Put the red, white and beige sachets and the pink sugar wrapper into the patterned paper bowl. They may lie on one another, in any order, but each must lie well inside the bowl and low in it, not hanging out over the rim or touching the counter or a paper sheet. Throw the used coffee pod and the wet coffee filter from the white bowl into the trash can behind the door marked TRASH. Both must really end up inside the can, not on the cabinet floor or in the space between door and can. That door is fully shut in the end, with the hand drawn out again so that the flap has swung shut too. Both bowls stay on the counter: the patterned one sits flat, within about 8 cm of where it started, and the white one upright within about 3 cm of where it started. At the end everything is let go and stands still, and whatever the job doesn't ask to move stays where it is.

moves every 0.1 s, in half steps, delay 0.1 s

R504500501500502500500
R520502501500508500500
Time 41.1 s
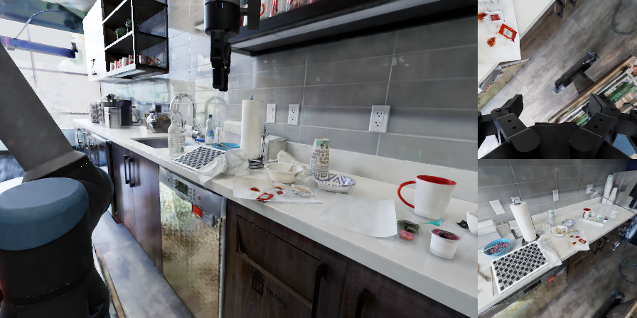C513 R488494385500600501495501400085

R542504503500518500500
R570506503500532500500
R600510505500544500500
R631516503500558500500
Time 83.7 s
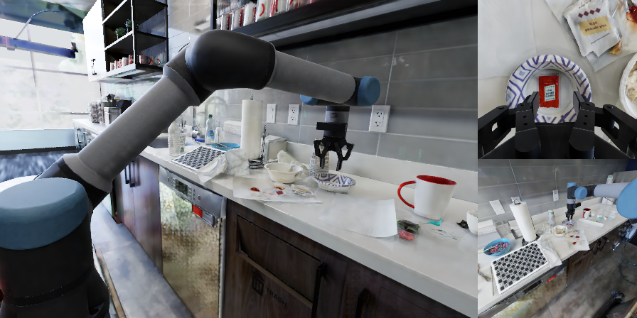C513 R584554456500600500416500555045

R397502468500452500500
R368506457500442500500
R343512447500434500500
R327518437500430498500
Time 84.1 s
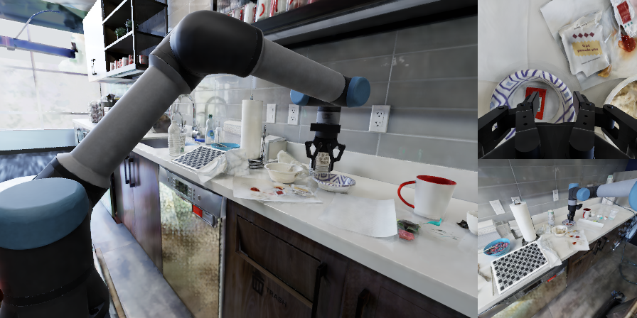C513 R569555452499600500406499534045

R318522430500428498500
R318526428500430498500
R328528429500436500500
R351528436500446500500
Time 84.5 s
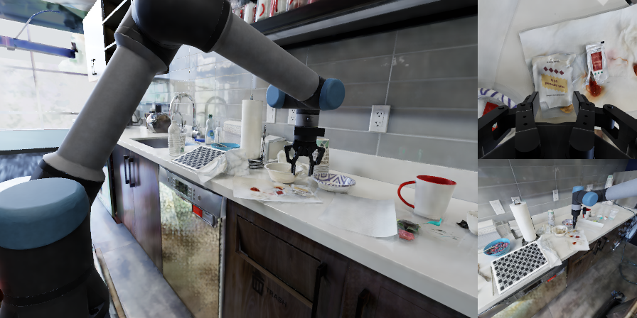C513 R550558444500600500400500508045

R383522451500460500500
R422514466500474500500
R452506480500486500500
R473502488500492500500
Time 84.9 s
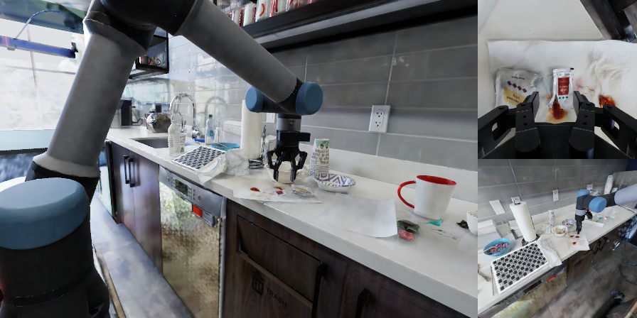C513 R537561439500600500400500492045

R485498494
R490498497
R494496499
R496496499
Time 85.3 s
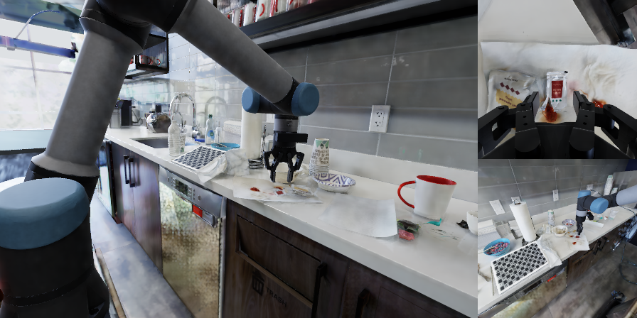C513 R536561438499600500400499491045

hold
hold
hold
hold
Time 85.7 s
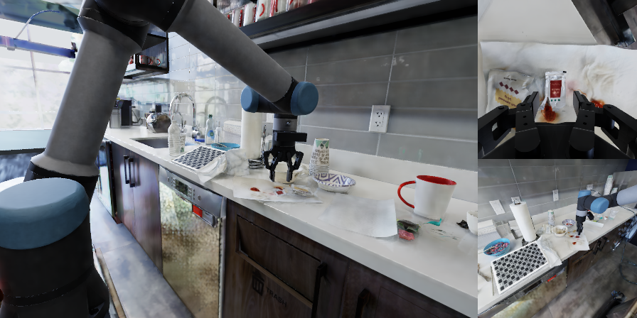C513 R536560438500600500400500491045

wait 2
R500514502500502500500
R499524506500504500500
R499536508
R499542510500506500500
R499548508
R499550506
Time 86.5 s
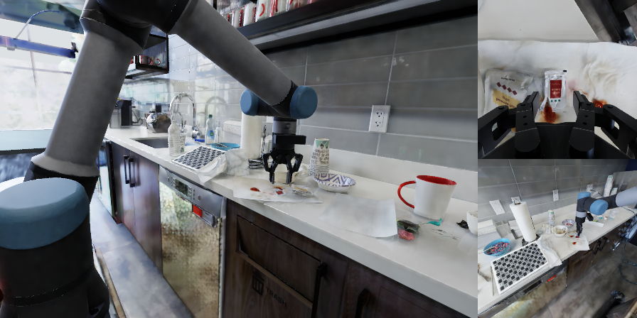C513 R536564439500600500400500493045

R500554502
R500546502
R500538500
R500530500
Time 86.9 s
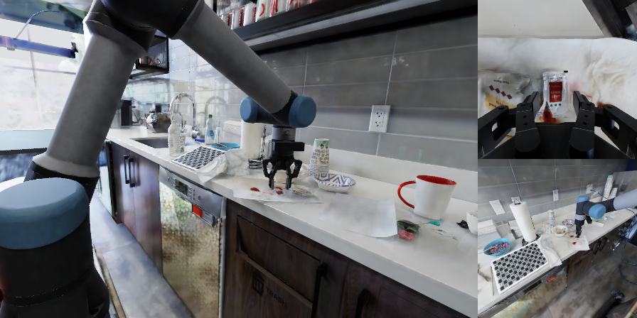C513 R536569440500600500400500494045

R500520500
R498514500
R498512500500500500460
R498510500500500500460
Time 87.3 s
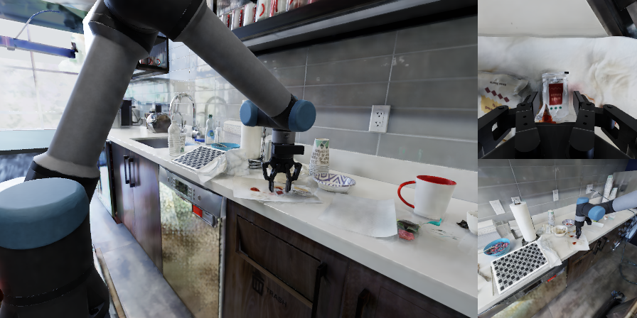C513 R536570440500600500400500494045

R500508500500500500460
R500506500
R500504500500500502467
R500504500500500502469
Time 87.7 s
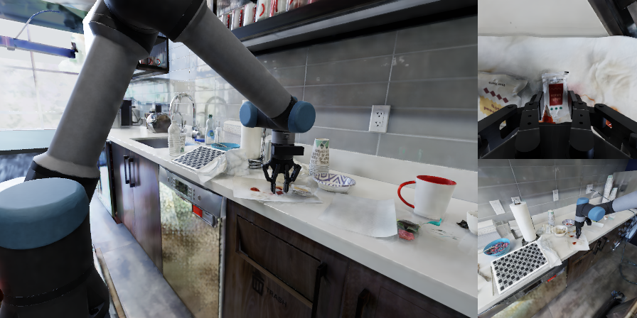C513 R536571440501600500400501494031

R498504500500500502469
R498504500500500502469
R498504500
R498504498
R498504498
R498504498
R498476500
R498448500
R521404507
R544366516
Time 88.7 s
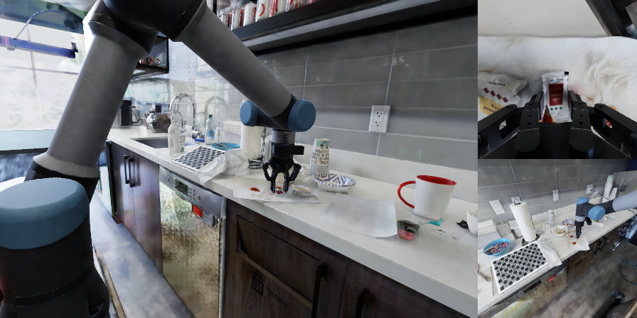C513 R536568440499600500400499494031

R542382516
R535410513
R521442507
R514464504
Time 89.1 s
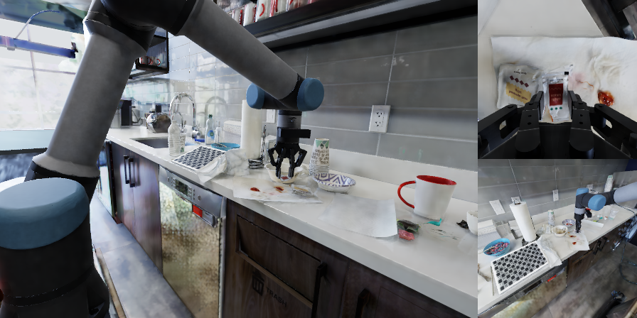C513 R540556441499600500400499494031

R508478501
R506484501
R502492500
hold
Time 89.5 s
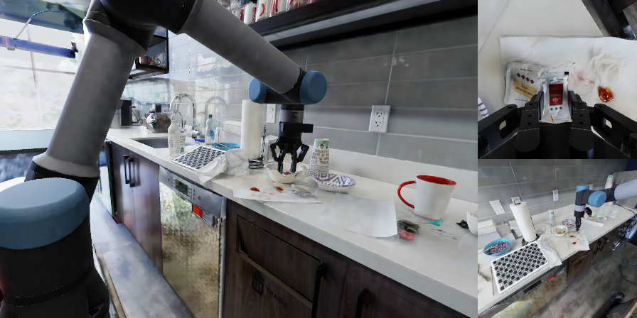C513 R541553442500600500400500494031

hold
R498504500
R498506500
R498506498
R498506498
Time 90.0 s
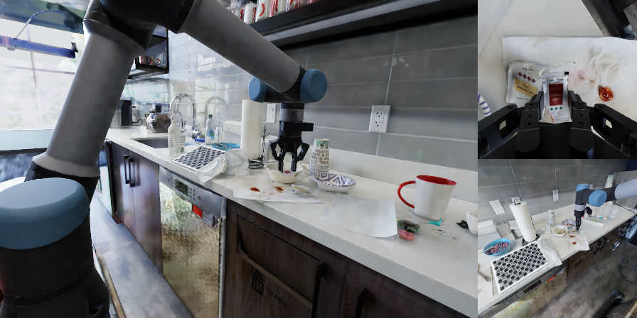C513 R541553442500600500400500494031

R498504498
hold
hold
hold
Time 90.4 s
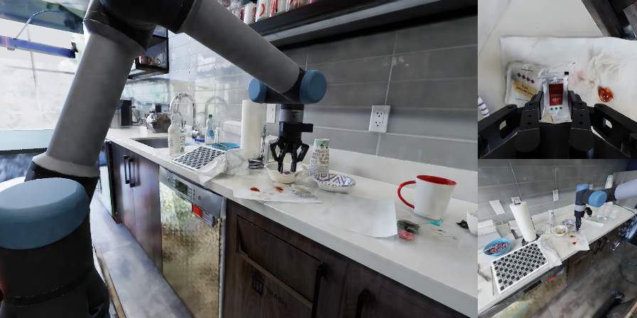C513 R541554442500600500400500494031

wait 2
R507498505
R530498514
R563496528
R602498541
R638500554
R665506564
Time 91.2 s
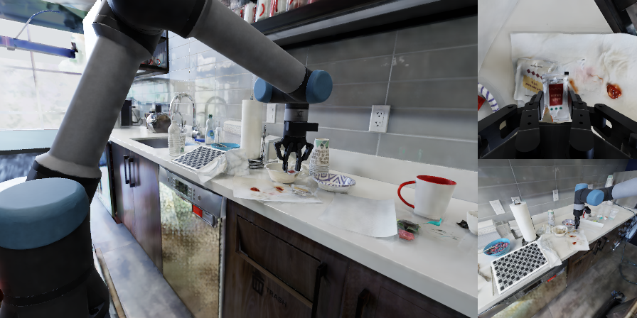C513 R549553445500600500400500494031

R681514566
R687522565
R682532560
R669538552
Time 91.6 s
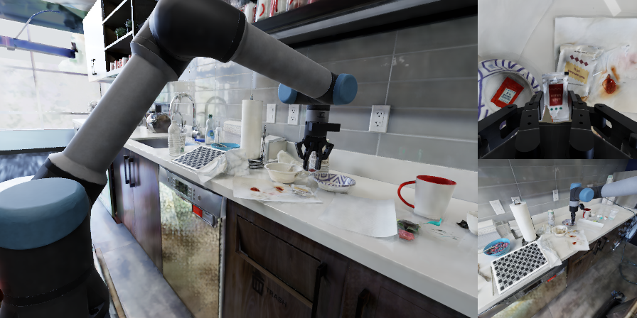C513 R571554453500600500400500494031

R648542541
R619540532
R588534522
R555526513
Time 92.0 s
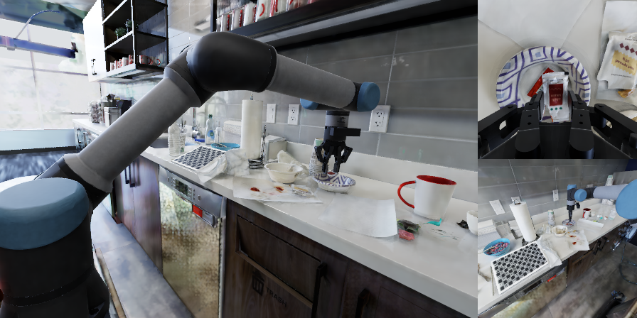C513 R588558458500600500400500494031

R531518506
R516512504
R508510501
R504508501
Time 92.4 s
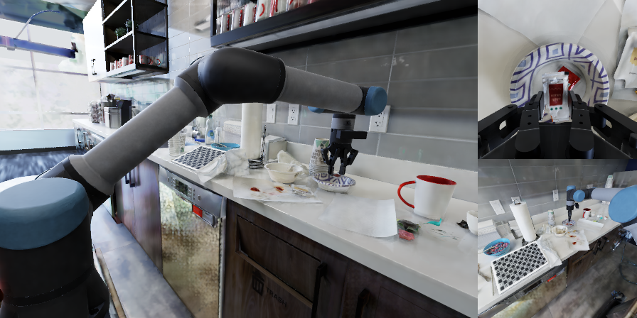C513 R592559459500600500400500494031

R502506500
R502506500
R502504500
hold
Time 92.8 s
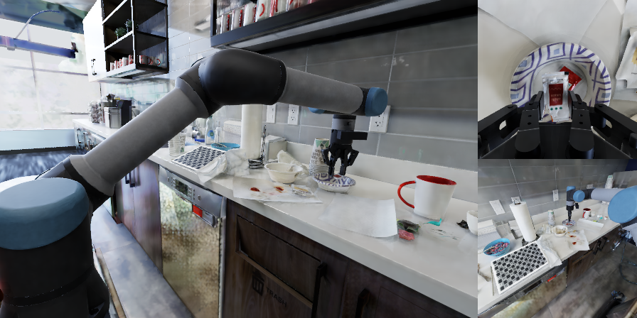C513 R592560459500600500400500494031

hold
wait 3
R500510500
R500522500
R502534500
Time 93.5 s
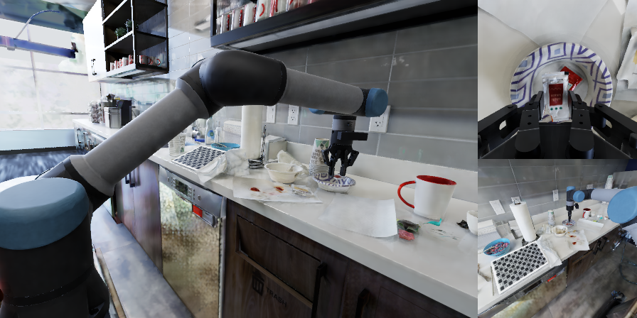C513 R592561459500600500400500494031

R502544500
R502550500
R502546500
R500536500
